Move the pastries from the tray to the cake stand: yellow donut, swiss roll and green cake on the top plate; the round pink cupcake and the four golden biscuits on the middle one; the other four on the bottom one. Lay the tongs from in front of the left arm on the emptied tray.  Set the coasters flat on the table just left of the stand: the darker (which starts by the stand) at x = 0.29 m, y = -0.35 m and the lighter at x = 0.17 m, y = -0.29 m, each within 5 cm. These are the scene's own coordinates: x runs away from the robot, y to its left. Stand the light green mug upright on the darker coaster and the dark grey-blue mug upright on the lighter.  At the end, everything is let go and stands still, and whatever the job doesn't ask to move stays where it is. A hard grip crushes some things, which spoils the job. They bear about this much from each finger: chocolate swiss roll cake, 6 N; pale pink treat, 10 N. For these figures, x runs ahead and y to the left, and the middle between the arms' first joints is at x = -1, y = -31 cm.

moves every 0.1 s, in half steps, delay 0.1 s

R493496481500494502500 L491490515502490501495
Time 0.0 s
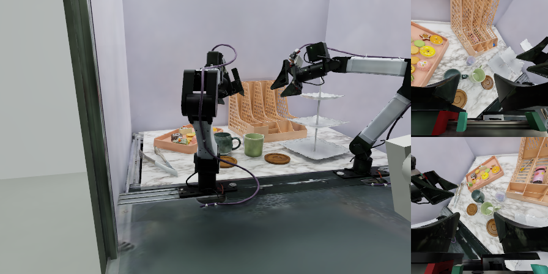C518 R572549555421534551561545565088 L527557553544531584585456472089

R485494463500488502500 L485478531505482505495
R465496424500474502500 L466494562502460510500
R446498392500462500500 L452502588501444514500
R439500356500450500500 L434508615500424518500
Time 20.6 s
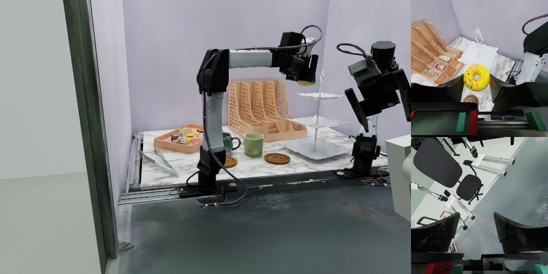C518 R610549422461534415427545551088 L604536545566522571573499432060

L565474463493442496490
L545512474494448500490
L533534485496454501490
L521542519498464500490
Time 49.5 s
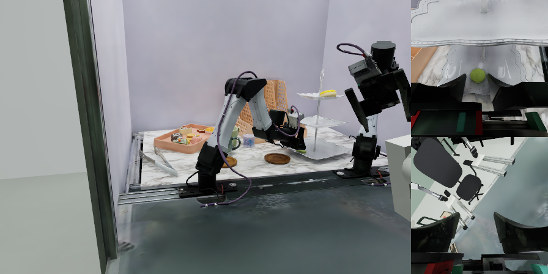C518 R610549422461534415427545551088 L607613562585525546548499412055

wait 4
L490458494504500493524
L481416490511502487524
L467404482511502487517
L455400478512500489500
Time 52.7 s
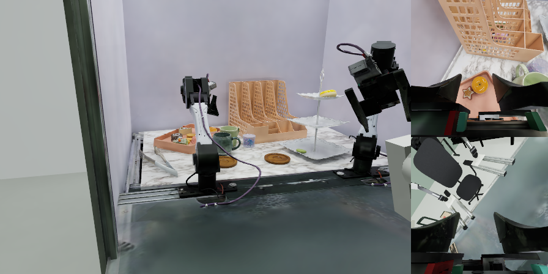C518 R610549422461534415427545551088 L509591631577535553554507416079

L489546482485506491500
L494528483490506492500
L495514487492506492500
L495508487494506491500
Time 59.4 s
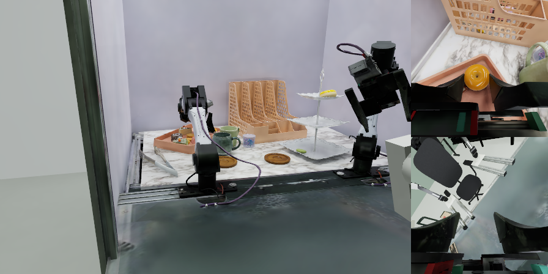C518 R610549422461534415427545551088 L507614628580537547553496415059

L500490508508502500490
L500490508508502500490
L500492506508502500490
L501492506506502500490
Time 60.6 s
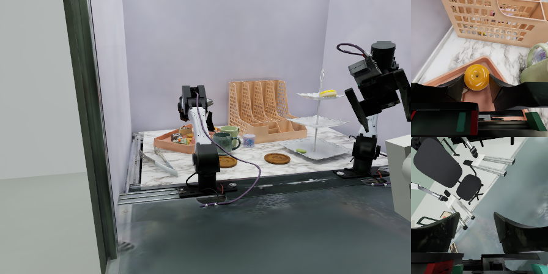C518 R610549422461534415427545551088 L506612629580536548552499415059

L503314497521500503490
L510294483517500502490
L534300448510502500490
L557324422501504496490
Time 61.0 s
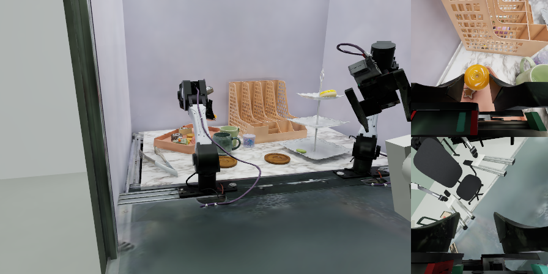C518 R610549422461534415427545551088 L506591630579532552552510415059

L590376397494506491490
L613418383489508488490
L630476375487508489490
L633506382491506490490
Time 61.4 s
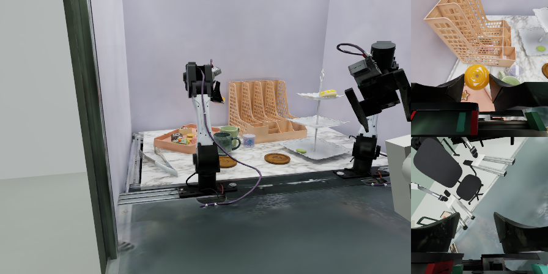C518 R610549422461534415427545551088 L519569616582529549548511413059

L631528387495502489490
L627536396498498490490
L622534404502494491490
L622528410504492491490
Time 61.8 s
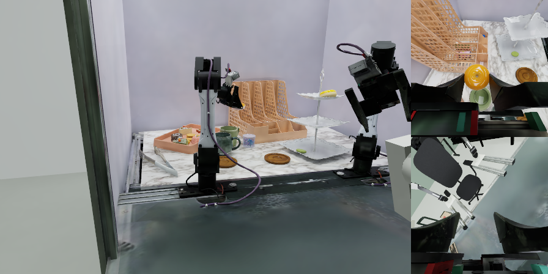C518 R610549422461534415427545551088 L542574594588527539540504408059

L622526410504492491490
L622526410504490491490
L612564421496488493490
L602600431491486496490
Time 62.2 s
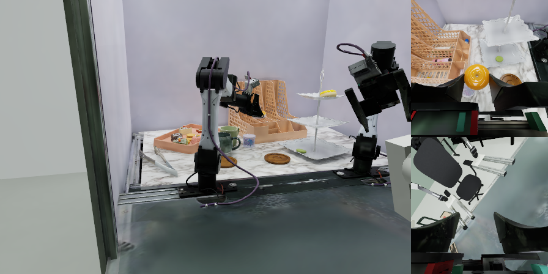C518 R610549422461534415427545551088 L564580576591524534534503406059

L588588466495484495490
L580564497500482494490
L578540530502480493490
L580528546502480493490
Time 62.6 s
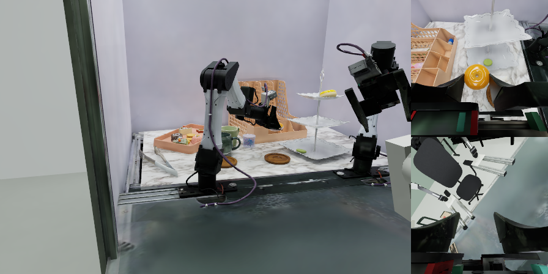C518 R610549422461534415427545551088 L580591566592524531532500405059

L582524558500482494490
L584516564503482495490
L567524555503484495490
L550536545501484496490
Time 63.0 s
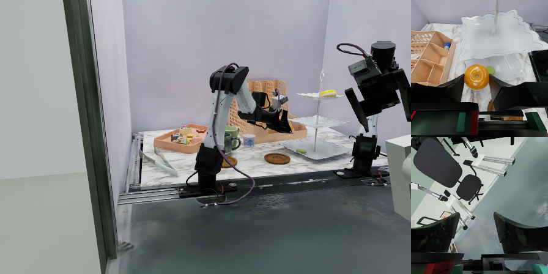C518 R610549422461534415427545551088 L594596571592523532533501406059

L534546537500484498490
L525550533498484499490
L514552521496486499490
L505556511496488501490
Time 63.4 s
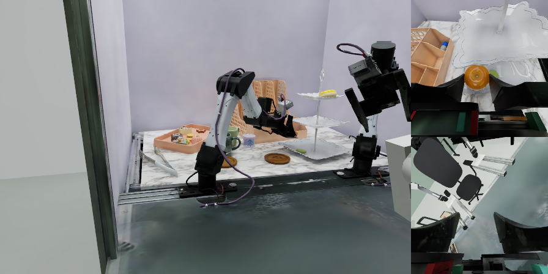C518 R610549422461534415427545551088 L599603574591524534535500406059

L500542508496488501490
L498528509496488501490
L498520507498488499490
L498518507498488499490
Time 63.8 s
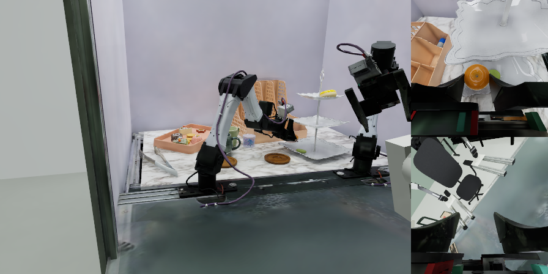C518 R610549422461534415427545551088 L600607574591524534535500406059

L498518507498488499490
L495522505496488501490
L495524503494490501490
L494522501495494503490
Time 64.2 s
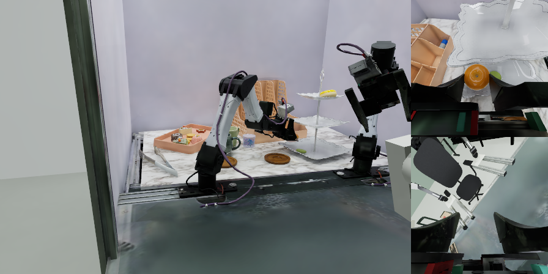C518 R610549422461534415427545551088 L601607575590523537538500407059

L494516500
L496508499
L498504499
hold
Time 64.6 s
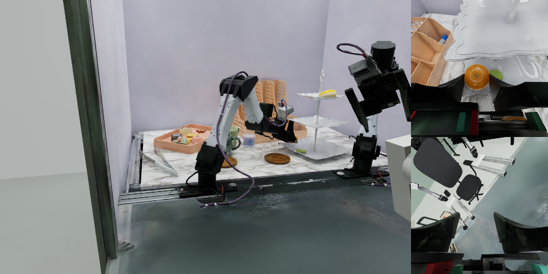C518 R610549422461534415427545551088 L600609575589524538540499408059

L500500498500500500514
L500500498500500500514
L500500498500500500512
hold
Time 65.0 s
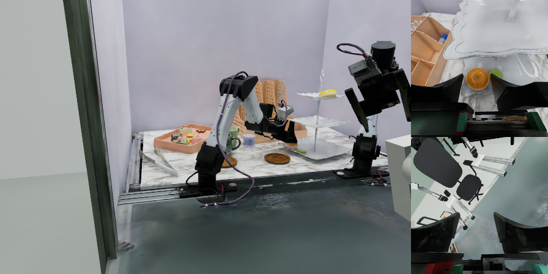C518 R610549422461534415427545551088 L600609575589525538540499408071

hold
hold
hold
hold
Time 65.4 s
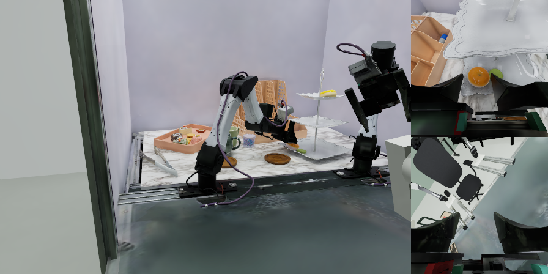C518 R610549422461534415427545551088 L600610575589525538540499408072

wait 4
L489452497509500494500
L478406493516500488500
L461392485516500488500
L453376487517502487500
L435396479514502490500
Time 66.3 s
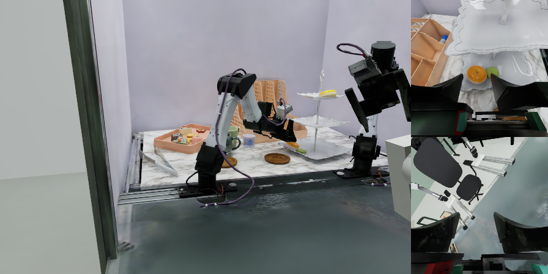C518 R610549422461534415427545551088 L597604572589523539540500408072

L409432473507502496500
L390462474500498502500
L387464479499496504500
L395428516502484501500
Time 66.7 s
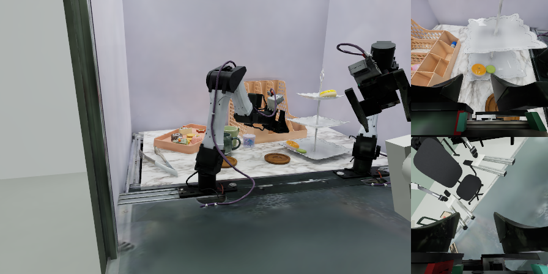C518 R610549422461534415427545551088 L585594568589519541542501409072

L399398550504472501500
L384432589495456505500
L367476618485444508500
L348504635482434509500
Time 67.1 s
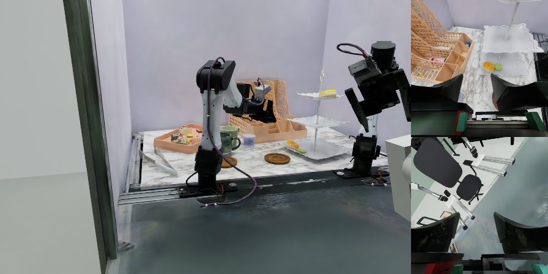C518 R610549422461534415427545551088 L570582574583518553554502416072

L336518638481430507500
L336518638483430504500
L336510636486432501500
L336500636490430500500
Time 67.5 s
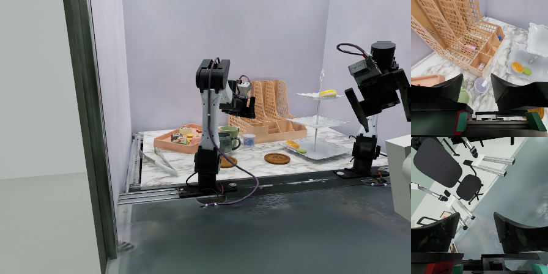C518 R610549422461534415427545551088 L547585593560525576579499438072

L334496634492430500500
L331494633492430502500
L329496631492428500500
L331498623490430500500
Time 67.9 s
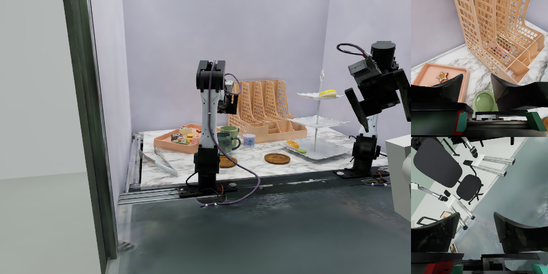C518 R610549422461534415427545551088 L525585613533527590594498466072

L334500613490432500500
L354510594490440500500
L371518578492446500500
L404560545488460501500
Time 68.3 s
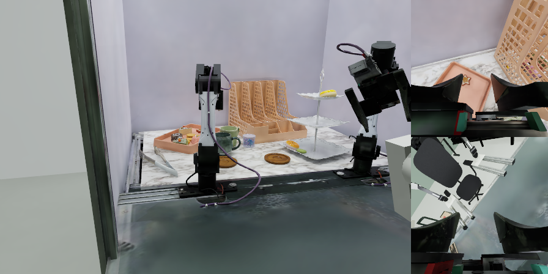C518 R610549422461534415427545551088 L504585630504529595600498496072

L431594519486472501500
L453588503488482501500
L466566502492488500500
L470532503498492500500
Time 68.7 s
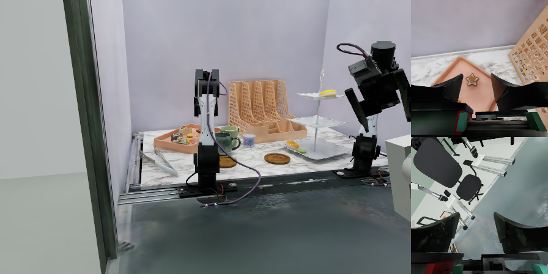C518 R610549422461534415427545551088 L497597634493536593600499508072

L472508505502494500500
L474500504504494501500
L474502504502494500500
L474504502500494500500
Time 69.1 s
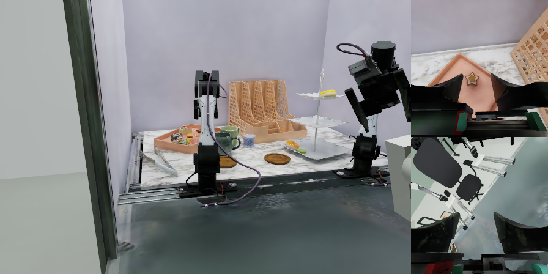C518 R610549422461534415427545551088 L497599634492536593600499509072

L474504502
L476504502
L482504502
L492504502
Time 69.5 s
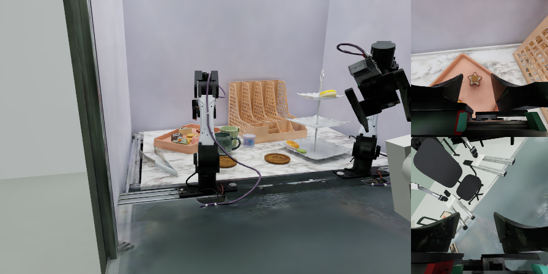C518 R610549422461534415427545551088 L494599634490536593599499511072

hold
L505496503
L505492503
L505492503
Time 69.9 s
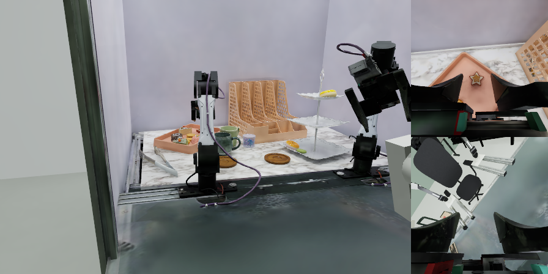C518 R610549422461534415427545551088 L493600634489537592599499512072

L505492503
L505492503
L505492503
L505492503
L503492503
L500494502
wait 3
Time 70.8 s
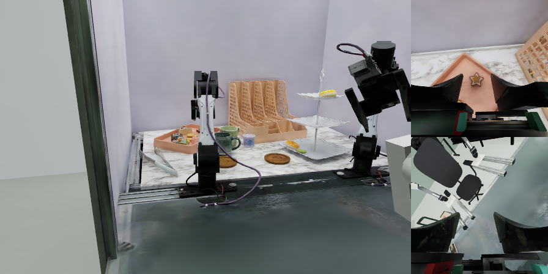C518 R610549422461534415427545551088 L493599634489536593599499512072

L500516500500500500495
L500532498500500500495
L498558499
L495584497
L494596493
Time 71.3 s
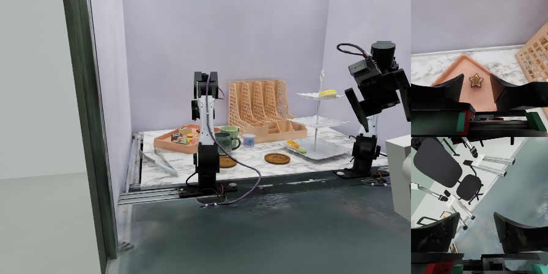C518 R610549422461534415427545551088 L493601635489535593599498512068

L495600489
L498576490
L498550492
L496528493
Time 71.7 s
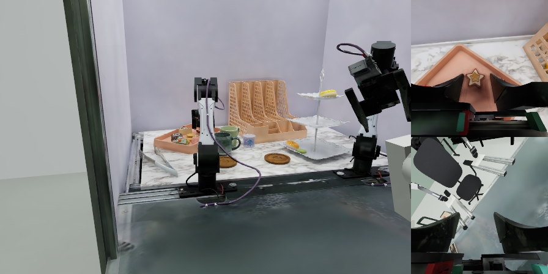C518 R610549422461534415427545551088 L493613635490537592599499512068

L498520490
L497522488
L497526486
L497528486
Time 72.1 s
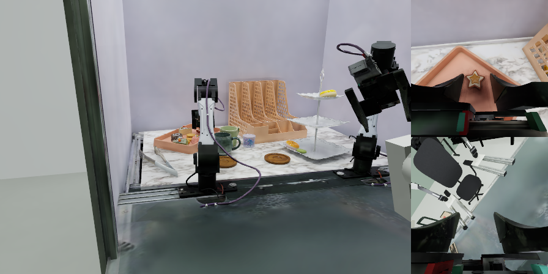C518 R610549422461534415427545551088 L493612636490534593599498512068

L497528486
L497526486
L498516492
L497506497
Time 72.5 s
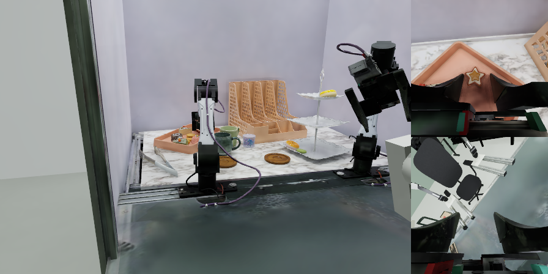C518 R610549422461534415427545551088 L493615634490536593599499512068

L496504499
L496504499
L496504499
L498504499
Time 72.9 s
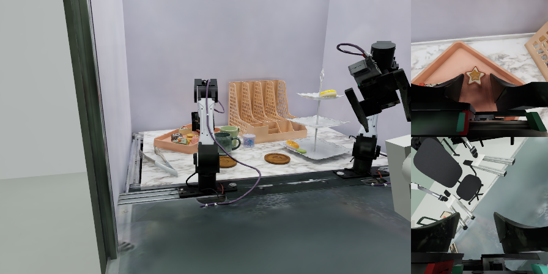C518 R610549422461534415427545551088 L493615634489536593599498512068

L500504498
hold
L500504498
hold
L501504498
hold
L500498498498500500460
L500492498498500500460
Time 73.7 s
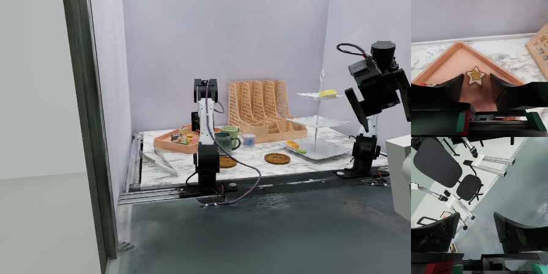C518 R610549422461534415427545551088 L492615634489535593599498512062

L502492500498500500471
L501492498498500500492
L502492500498500500492
L502492500498500500492
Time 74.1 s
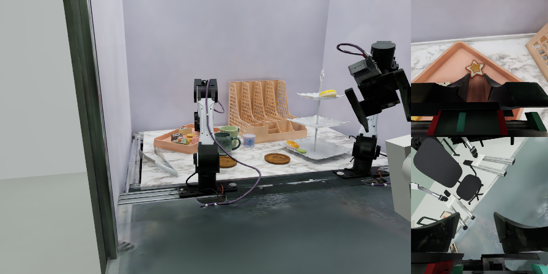C518 R610549422461534415427545551088 L492615634489535593599499512036

L501492498
L502492500
L502492500
L502492500
L502492500
L502492500
L502492500
L502494500
L502494500
L502494500
L502494500
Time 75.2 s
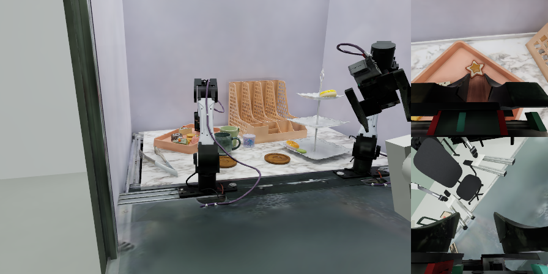C518 R610549422461534415427545551088 L492615634489536593599499512036

L502494501
L500494502
L500494502
L500406510516502500490
L500318518529500501490
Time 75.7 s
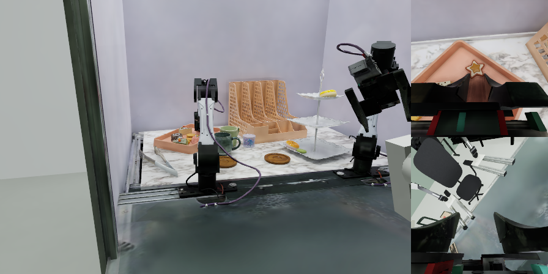C518 R610549422461534415427545551088 L492615633489537592599499512036

L505296503527504501490
L508284492527506501490
L527304460525516500490
L545340433518528500490
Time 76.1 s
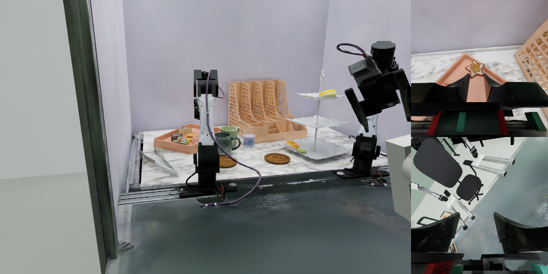C518 R610549422461534415427545551088 L493593632490532594599498511036

L571384404515540500490
L590416383509550502490
L616452376509556502490
L641474378508562500490
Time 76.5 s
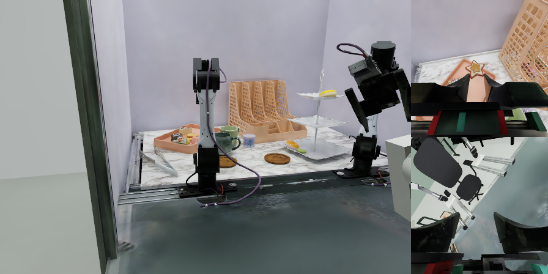C518 R610549422461534415427545551088 L499574617504527596600497497036

L661506384510564500490
L666528391512564497490
L664536395516560496490
L660530398519558495490
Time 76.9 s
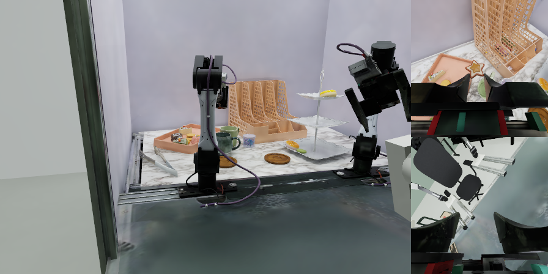C518 R610549422461534415427545551088 L521577596531530590595495469036

L659516401523556494490
L659502401527554491490
L659514401524554490490
L658534399518552491490
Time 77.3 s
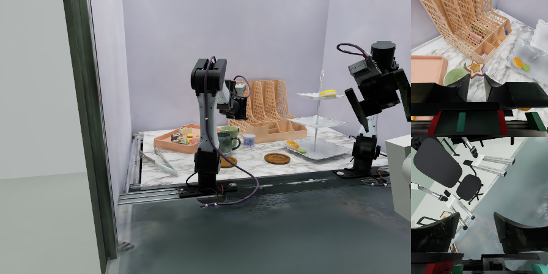C518 R610549422461534415427545551088 L541586581552530580585494447036

L655534395518552491490
L655526393520550489490
L649526395521550486490
L645530394521550486490
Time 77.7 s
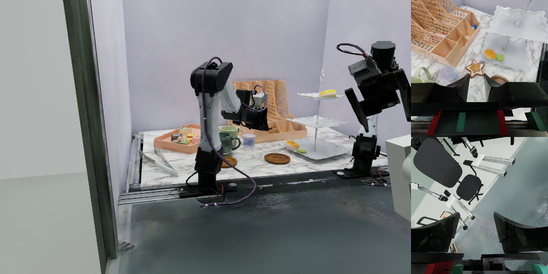C518 R610549422461534415427545551088 L567594561574527561565494424036

L635522413523544484490
L629512429526540481490
L620504462524530480490
L619498489522522480490
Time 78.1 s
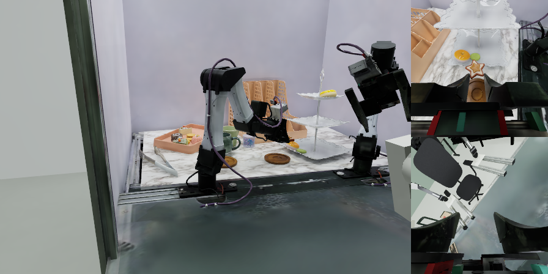C518 R610549422461534415427545551088 L587602546587525544546495411036

L618484520520512481490
L619472540519506479490
L604478544518502481490
L591492541515500484490
